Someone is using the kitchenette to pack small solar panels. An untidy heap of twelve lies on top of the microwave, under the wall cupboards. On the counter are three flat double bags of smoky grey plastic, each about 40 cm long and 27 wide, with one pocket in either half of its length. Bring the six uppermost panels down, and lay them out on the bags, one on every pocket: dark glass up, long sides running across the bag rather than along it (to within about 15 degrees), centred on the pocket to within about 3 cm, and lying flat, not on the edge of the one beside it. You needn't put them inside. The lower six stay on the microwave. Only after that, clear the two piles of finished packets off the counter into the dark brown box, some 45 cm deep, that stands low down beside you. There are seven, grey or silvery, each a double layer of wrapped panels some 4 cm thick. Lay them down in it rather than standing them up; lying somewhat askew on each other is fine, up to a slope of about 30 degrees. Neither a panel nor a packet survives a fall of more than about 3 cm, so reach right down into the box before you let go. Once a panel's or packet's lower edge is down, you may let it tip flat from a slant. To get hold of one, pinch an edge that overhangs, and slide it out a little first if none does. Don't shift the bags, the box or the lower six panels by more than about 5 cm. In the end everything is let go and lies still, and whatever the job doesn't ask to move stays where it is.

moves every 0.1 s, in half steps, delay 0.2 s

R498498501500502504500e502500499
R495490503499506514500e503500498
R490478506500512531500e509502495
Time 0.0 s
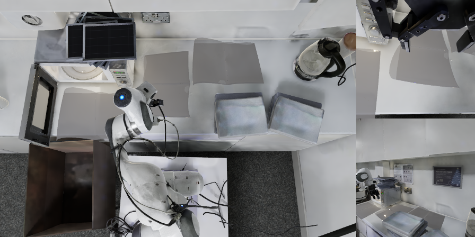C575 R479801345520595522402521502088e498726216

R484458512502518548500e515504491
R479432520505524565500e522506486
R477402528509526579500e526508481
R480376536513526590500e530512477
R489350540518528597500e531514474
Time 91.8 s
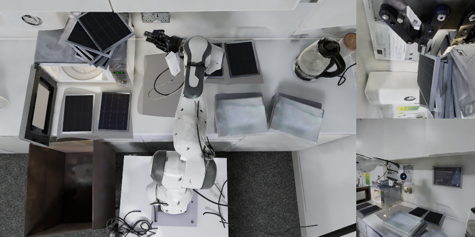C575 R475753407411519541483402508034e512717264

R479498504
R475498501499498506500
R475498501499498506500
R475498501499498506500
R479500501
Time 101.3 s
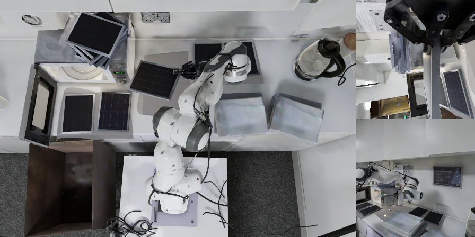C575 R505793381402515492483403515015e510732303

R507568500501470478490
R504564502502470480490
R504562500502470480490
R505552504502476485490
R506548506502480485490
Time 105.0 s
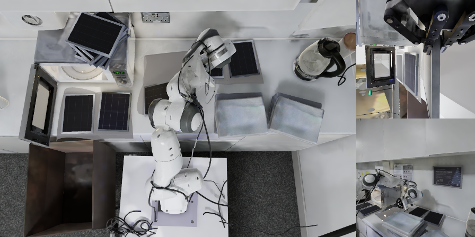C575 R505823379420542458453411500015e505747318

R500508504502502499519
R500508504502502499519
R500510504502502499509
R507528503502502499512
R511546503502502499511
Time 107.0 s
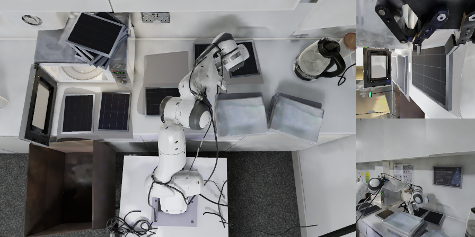C575 R523830380418541461456410499049e515755323

R499428449494500494500
R493430443495502496500
R488430439495504496500
R487430437495504496500
R484430437496504498500
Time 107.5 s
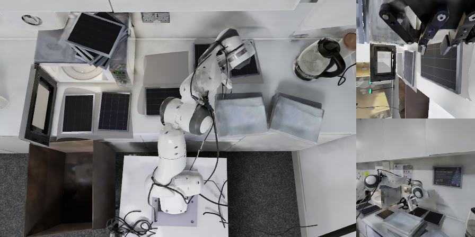C575 R526816374419542459454411498034e515748317

R485452453496504498500
R484474467494504499500
R485494479494502499500
R488508484493502497500
R487510487493502497500
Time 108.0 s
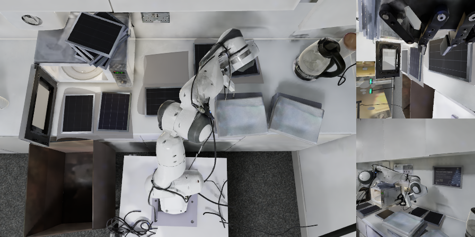C575 R526804367419543460454411497034e514739310

R488510488493502497500
R493506493
R498504497
hold
hold
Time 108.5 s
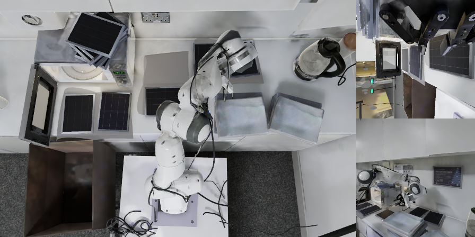C575 R524805365419541458454411500034e512739310

hold
hold
hold
hold
hold
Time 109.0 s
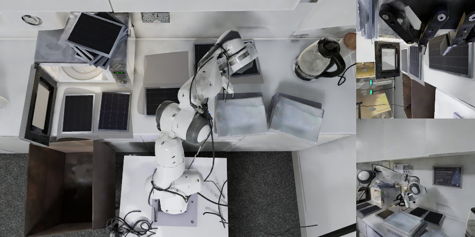C575 R524805365419542459453412501034e512738309

hold
R493500504503500501500e501498497
R482498516507504503500e501490490
R463490535516508507500e502480477
R438476559525516513500e505468462
R411456583533524519500e508456444
R388428597536532525500e509444424
R372398605539540530500e508436406
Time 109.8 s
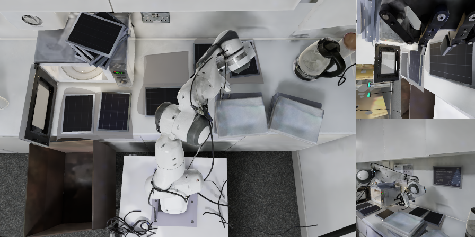C575 R519805370418545465454411495034e512736306

R359366603537546533500e506430388
R349338594535550537500e500428371
R342316576529552539500e492432354
R342306553521554538500e482436342
R346310525513556539500e471446332
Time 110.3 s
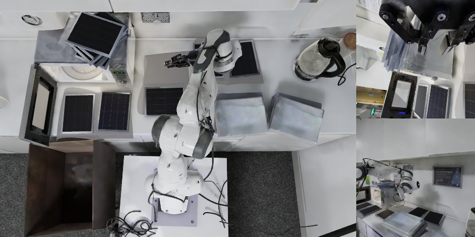C575 R492786392406535497466408482034e511726291

R355328498504556537500e462458324
R367356471497556533500e451472318
R385394454489556528500e442486319
R404432439483556522500e436502323
R426472433481554519500e429516332
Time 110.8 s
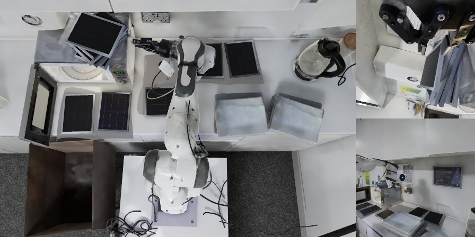C575 R460751398406514531480403484034e505717262

R451506432480554513500e425530344
R477532436480552510500e424538359
R499548444481550507500e426546376
R516554453483548506500e430548395
R525552464487542506500e437546417
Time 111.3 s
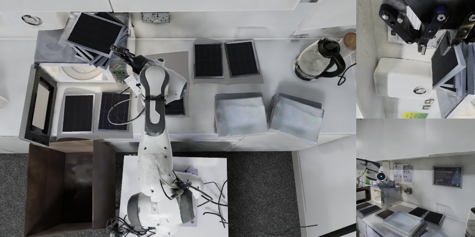C575 R443747387420513559485401502034e494720234

R529542475491534505500e448538438
R525526487494522506500e460528461
R521508499496514505500e472516485
R514496508499508506500
R508490514501504506500
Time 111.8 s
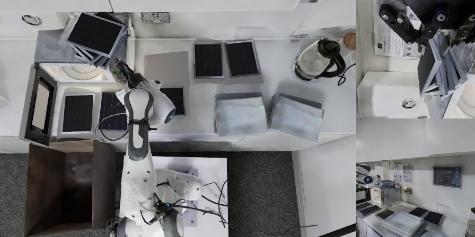C575 R445757379435518574486402512034e485727218

R503490517501502506500
R501492516501502506500
R501492516501502506500
R499492514
R497490511
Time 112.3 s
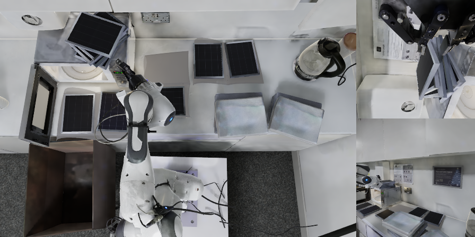C575 R446757379437518575487402513034e484728217

R494488509
R493490507
R494496506
R496500505
R499502503
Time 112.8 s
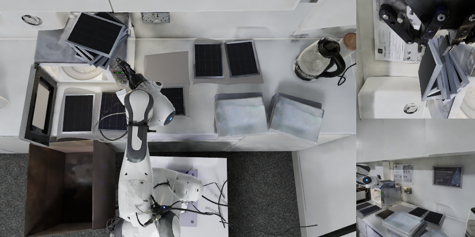C575 R446756380437517576489401513034e483728218

hold
hold
hold
hold
hold
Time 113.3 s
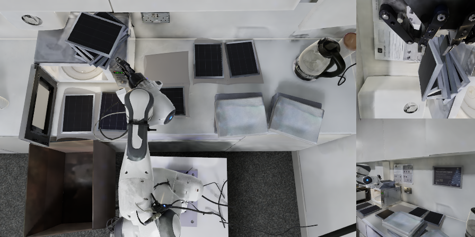C575 R446756380436517575489401513034e483727219

R502506511502484503500
R503514524504470507500
R510524539504460510500
R514534550503456508500
R510538555501454506500
